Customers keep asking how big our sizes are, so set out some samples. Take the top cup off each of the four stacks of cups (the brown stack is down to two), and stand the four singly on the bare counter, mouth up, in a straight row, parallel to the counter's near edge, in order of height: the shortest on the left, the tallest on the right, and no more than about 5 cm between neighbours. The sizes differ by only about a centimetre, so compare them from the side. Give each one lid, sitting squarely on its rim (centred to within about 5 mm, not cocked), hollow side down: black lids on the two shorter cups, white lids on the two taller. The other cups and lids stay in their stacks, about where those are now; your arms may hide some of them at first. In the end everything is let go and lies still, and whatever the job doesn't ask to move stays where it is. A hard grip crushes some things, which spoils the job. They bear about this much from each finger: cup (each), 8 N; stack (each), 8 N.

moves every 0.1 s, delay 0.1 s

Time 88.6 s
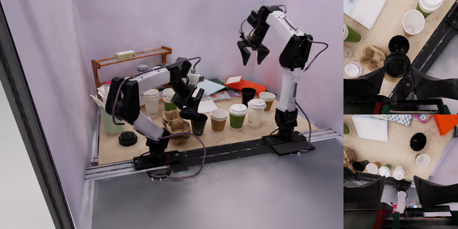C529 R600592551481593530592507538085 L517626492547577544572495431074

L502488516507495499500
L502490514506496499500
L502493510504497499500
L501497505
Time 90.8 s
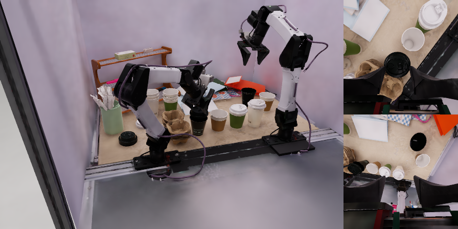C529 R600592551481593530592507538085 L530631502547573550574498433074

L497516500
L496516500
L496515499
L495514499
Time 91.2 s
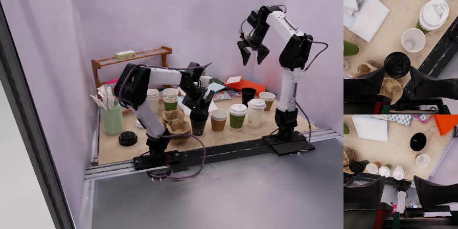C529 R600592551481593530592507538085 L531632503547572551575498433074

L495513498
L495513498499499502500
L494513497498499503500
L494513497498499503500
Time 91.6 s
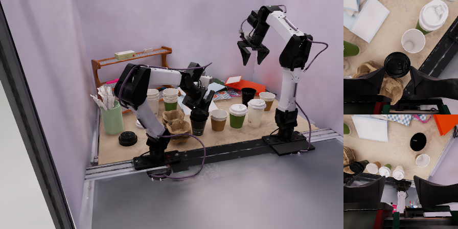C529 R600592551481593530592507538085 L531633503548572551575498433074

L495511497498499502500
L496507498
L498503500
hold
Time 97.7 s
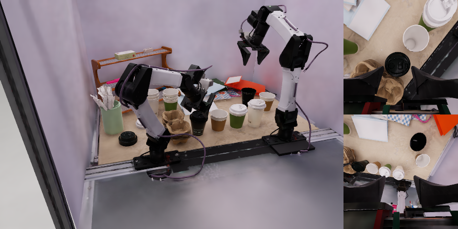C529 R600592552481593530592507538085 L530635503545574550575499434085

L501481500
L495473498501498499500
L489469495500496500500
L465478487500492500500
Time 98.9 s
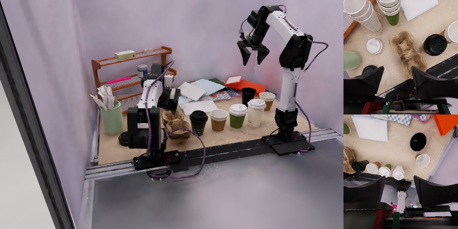C529 R600592552481593530592507538085 L480629492512570570598501482085

L444535468496497498500
L450533472499503496500
L454530479503506496500
L459525487506509498500
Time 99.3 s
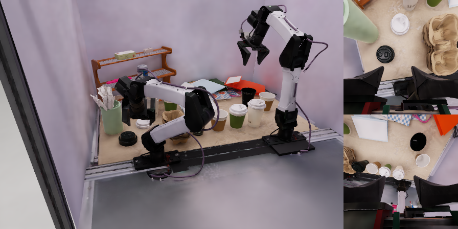C529 R600592552481593530592507538085 L455639480498578563600497507085

L461518493508508502500
L469510499509508505500
L473503503509506507500
L483497506509505506500
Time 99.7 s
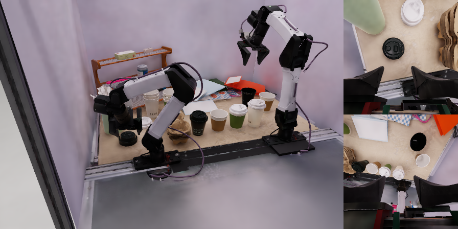C529 R600592552481593530592507538085 L445646475502577563600493505085

L491494508508505505500
L497494509507504503500
L501494509507503502500
L502495509507502501500
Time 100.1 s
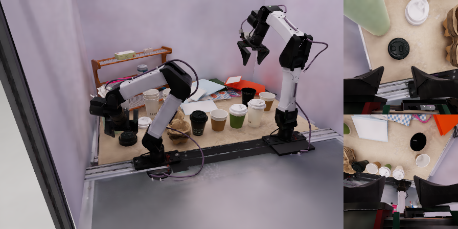C529 R600592552481593530592507538085 L442646475500577564600497503085

L503495509507502500500
L503496507506502500500
L503497505504501500500
L503499503
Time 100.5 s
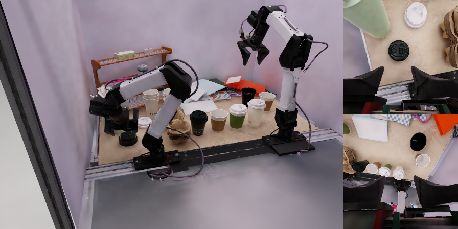C529 R600592552481593530592507538085 L442645477501573568600497501085

L503500501
L502501500
L502501499
L502502499
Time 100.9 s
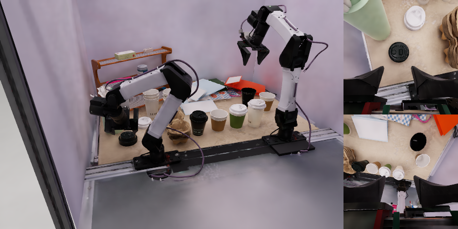C529 R600592552481593530592507538085 L442644478501572569600498501085

L502502499
L502502499
L502502499
L502502499
L502502499
L502502499
L502502499
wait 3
L500503505
L500505510
L499510520
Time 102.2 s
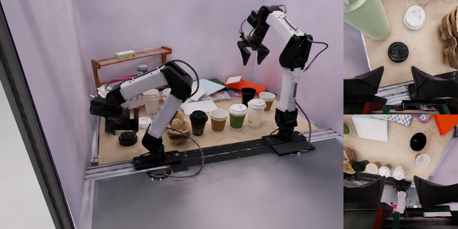C529 R600592552481593530592507538085 L443645479503572569600496500085

L495512527
L491515528499498502500
L486515527500496503500
L484514519500494503500
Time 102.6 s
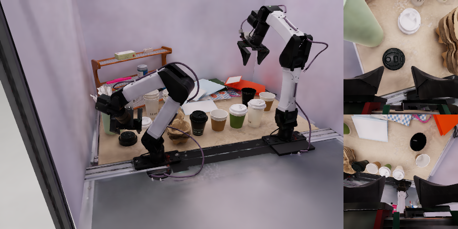C529 R600592552481593530592507538085 L446650487506573569600495496085

L484515512500494503500
L485512506500495503500
L487511504500496503500
L489510503500498503500
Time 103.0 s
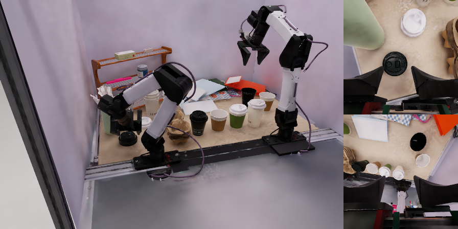C529 R600592552481593530592507538085 L444654489504572569600495500085

L491511502499498502500
L492507502
L492504502499499503500
L492502502500499503500
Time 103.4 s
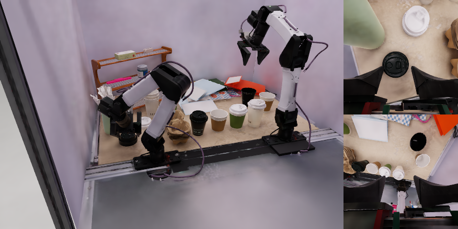C529 R600592552481593530592507538085 L444656489503573569600495501085

L493501502
L493502502
L494501502
L495501501
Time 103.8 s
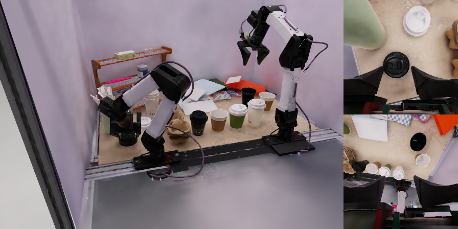C529 R600592552481593530592507538085 L443656489502572569600496501085

L497501500
L498501500
hold
hold
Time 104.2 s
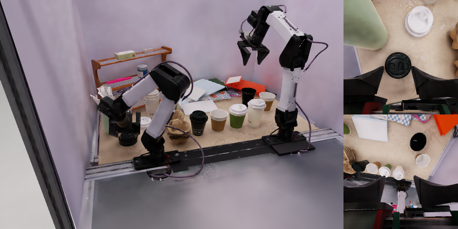C529 R600592552481593530592507538085 L442656490501573569600497502085

hold
hold
L501500500500500500495
L501500500500500500495
L501500500500500500495
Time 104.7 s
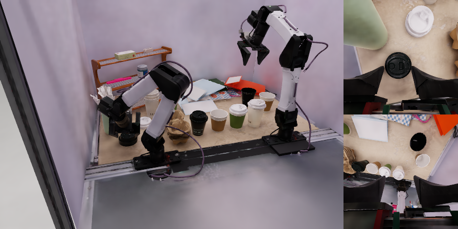C529 R600592552481593530592507538085 L442657490501573569600497502081

L500499500500500500495
L500499500500500500495
L499499500500500500495
L500499500500500500495
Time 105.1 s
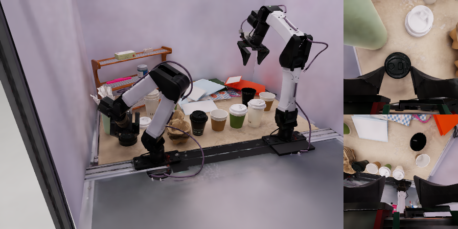C529 R600592552481593530592507538085 L442657490501573569600497502076

L500499500500500500495
L500499500500500500495
L500499500500500500508
hold
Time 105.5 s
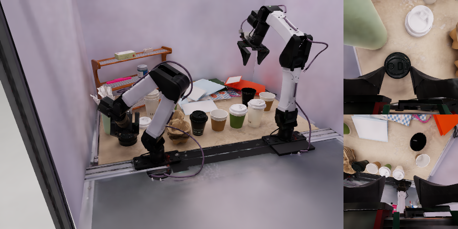C529 R600592552481593530592507538085 L442657490501573569600497502074

L500498500
L500496500
L500490500
L499485500
L499476500
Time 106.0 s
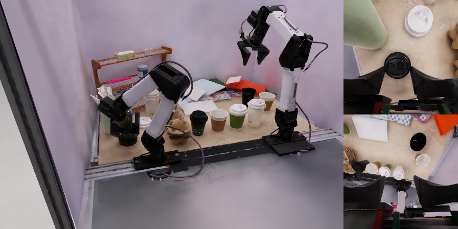C529 R600592552481593530592507538085 L443656489502573568600496502074

L497468501
L505459501501503501500
L515454500501505500500
L542455499502510499500
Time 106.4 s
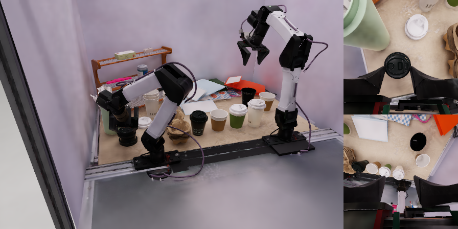C529 R600592552481593530592507538085 L442646490500572569600499501074

L567458499504515498500
L588467499504519496500
L596472500504521494500
L598479502502521492500
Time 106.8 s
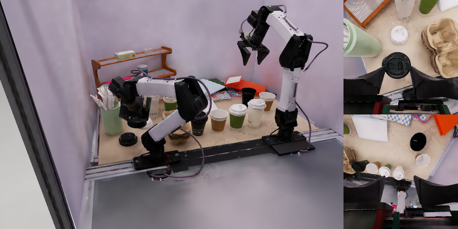C529 R600592552481593530592507538085 L464633491512568572598505479074

L593484502499519492500
L586487506496516493500
L576488513495510495500
L569484526497505499500
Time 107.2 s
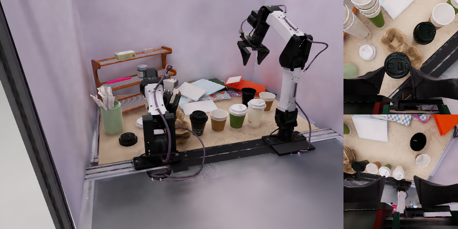C529 R600592552481593530592507538085 L498630488543569557581498441074

L569478537501503500500
L574472545504504500500
L581470547506507498500
L579471544507507496500
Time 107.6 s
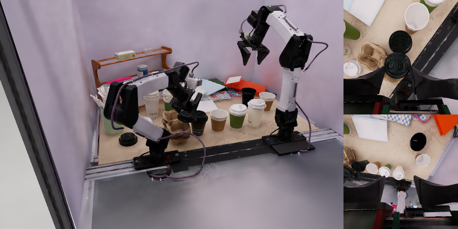C529 R600592552481593530592507538085 L520629493546578542571496429074

L576473539508508495500
L559477532508505495500
L546480526507504495500
L527483520506501495500
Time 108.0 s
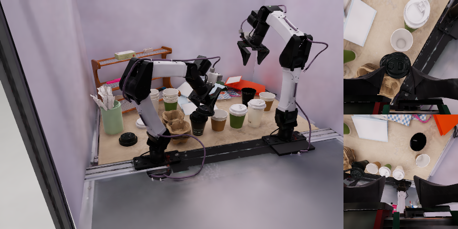C529 R600592552481593530592507538085 L540627500550578538563497422074

L516484516506499495500
L510486513506498496500
L509486512506498496500
L509486512506499496500
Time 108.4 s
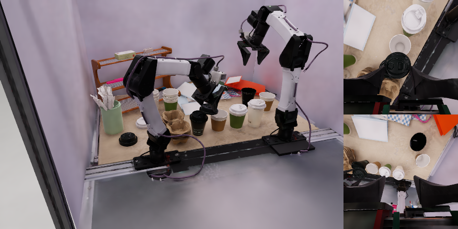C529 R600592552481593530592507538085 L541626501551577538563497422074

L509486512505499496500
L508488511505499496500
L505493508503499498500
L502498504
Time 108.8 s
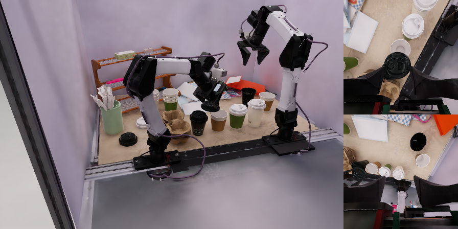C529 R600592552481593530592507538085 L544623503553573542563498423074

hold
hold
hold
hold
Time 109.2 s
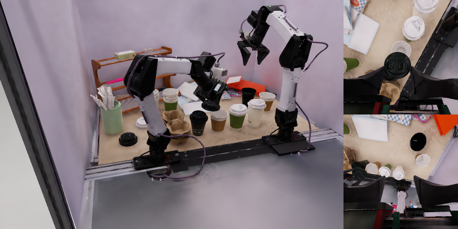C529 R600592552481593530592507538085 L544623504553574542564499423074

L504503502
L510505505
L520511510
L529514514
L532517515
L531516516
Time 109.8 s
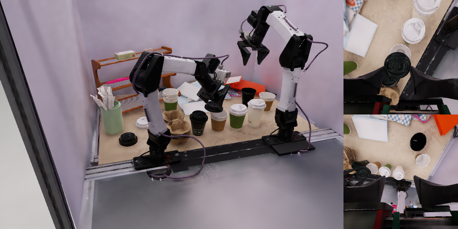C529 R600592552481593530592507538085 L551628507551575541563499423074

L521514511502499497500
L513511508502499497500
L506507504502500497500
L502510501
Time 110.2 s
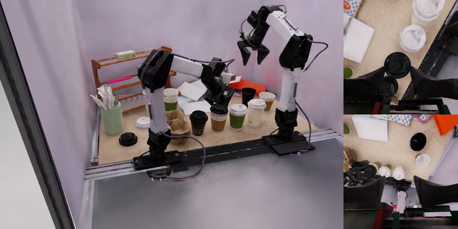C529 R600592552481593530592507538085 L557630510553573543564498423074

L498515498
L496519496
L495518495498500503500
L495516495498500503500
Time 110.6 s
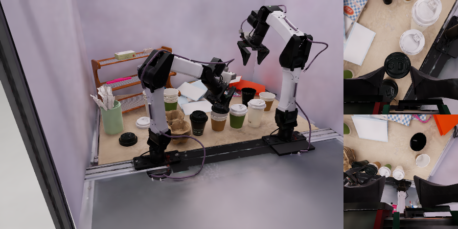C529 R600592552481593530592507538085 L557631511554572543564498423074

L495514495498500503500
L495514495498500502500
L495514494498500502500
L496512494498500502500
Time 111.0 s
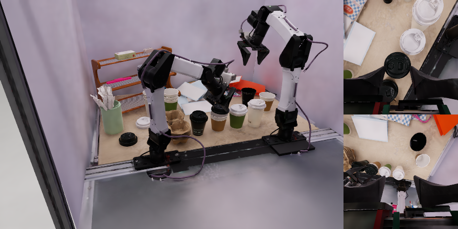C529 R600592552481593530592507538085 L557633511554572543564498423074

L498506496
L500501499
hold
hold
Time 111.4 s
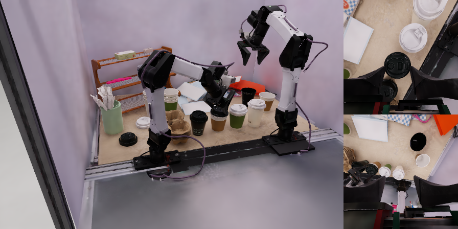C529 R600592552481593530592507538085 L556634510553573542564498423074

hold
L499501500500500500514
L499500500500500500512
L499500500500500500509
hold
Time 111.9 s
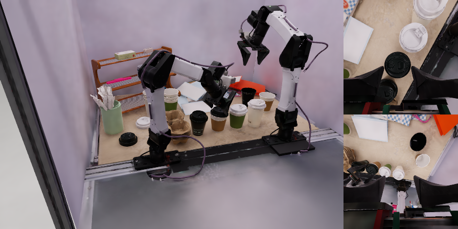C529 R600592552481593530592507538085 L556635510553573542564498423085

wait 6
L501500501499500502500
L502501501497501504500
L503501502496501506500
L504501503495500507500
L503498502497500505500
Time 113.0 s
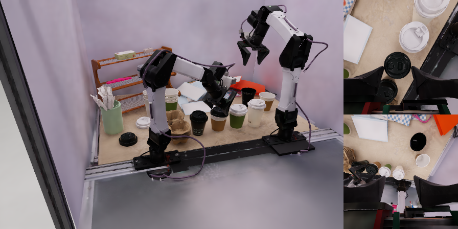C529 R600592552481593530592507538085 L557636510551576540564498423085

L500498500498500504500
L498498499498500503500
L500497499
L501496500
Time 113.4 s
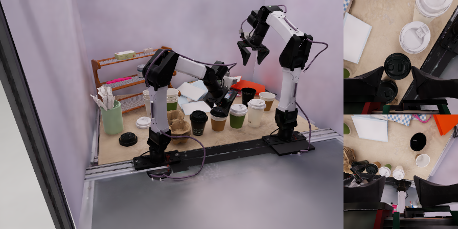C529 R600592552481593530592507538085 L557636510548578539564499423085

L501497500
hold
hold
hold
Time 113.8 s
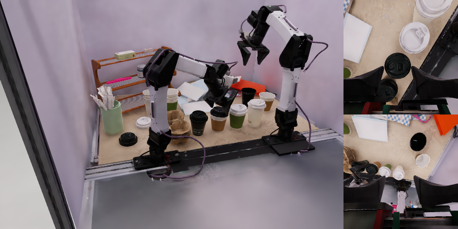C529 R600592552481593530592507538085 L557635510548579539564499423085

hold
L502499501
L502499500
L501499500
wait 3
L500499501501500499495
L500499501501500499495
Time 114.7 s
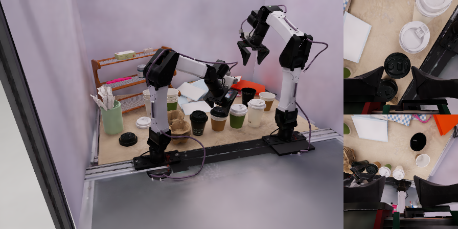C529 R600592552481593530592507538085 L557635510547579538564499423084

L500499501501500499495
L500499501501500499495
L500499501501500499495
L500500500501500499495
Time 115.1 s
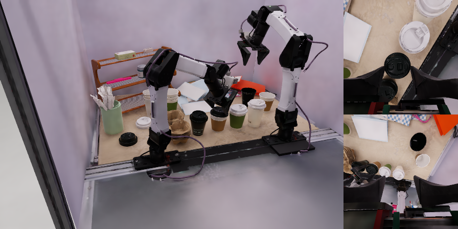C529 R600592552481593530592507538085 L557635510548579539564499423077

L500500500500500500495
L499501499500500500495
L498501499500500500495
L498501499500500500508
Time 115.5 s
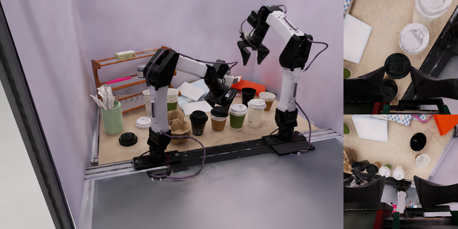C529 R600592552481593530592507538085 L558635511548578539564499423075

L498499499
L498496499
L495490499
L492484499
L482476498501500499500
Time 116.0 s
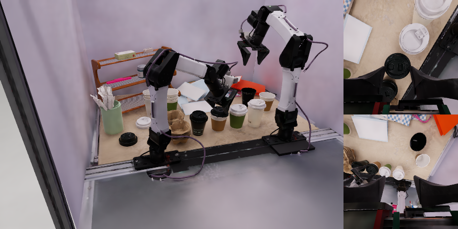C529 R600592552481593530592507538085 L557635510548579539564499423075

L474468497
L468466494503501496500
L464472488503502496500
L471486480501503498500
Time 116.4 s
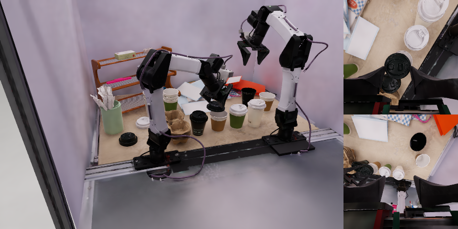C529 R600592552481593530592507538085 L550625511551574545566500425075

L478496476499504500500
L489502479498504501500
L494505481497503501500
L497504486497503501500
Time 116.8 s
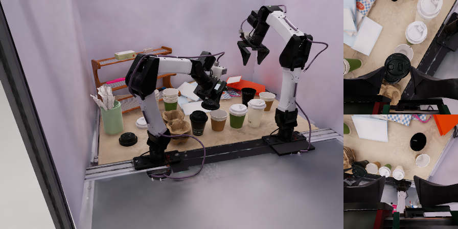C529 R600592552481593530592507538085 L544623506553572545566500425075

L499503489497502501500
L499502493498502501500
L499502493498502501500
L499502494498502501500
L499502494498502501500
L499502494
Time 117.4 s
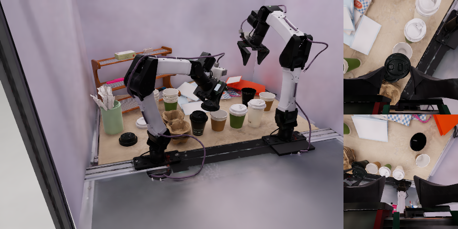C529 R600592552481593530592507538085 L544623505553573544565500424075

L499501495
L500501497
hold
hold
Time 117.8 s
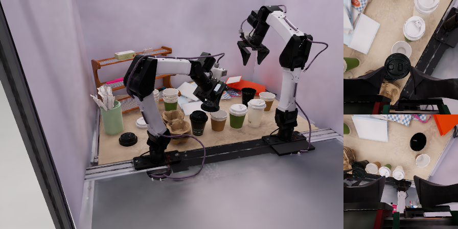C529 R600592552481593530592507538085 L544623504553573543564499423075

hold
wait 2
L505503503
L511505506
L522509512
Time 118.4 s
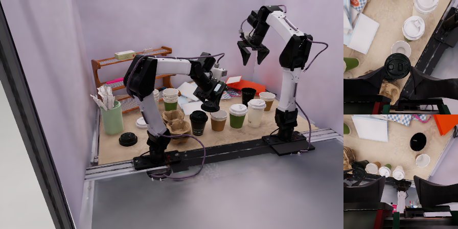C529 R600592552481593530592507538085 L544623503553573542564498423075

L532514518
L537514523
L538507526503497497500
L531499524505496494500
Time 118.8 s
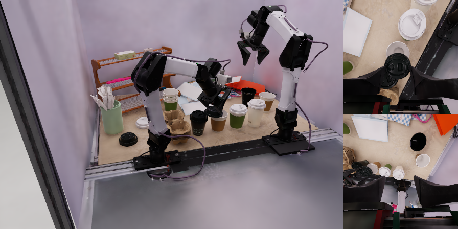C529 R600592552481593530592507538085 L551633505550578537561498421075

L523497521506496494500
L515496517505496494500
L511498514504496496500
L508503511503496497500
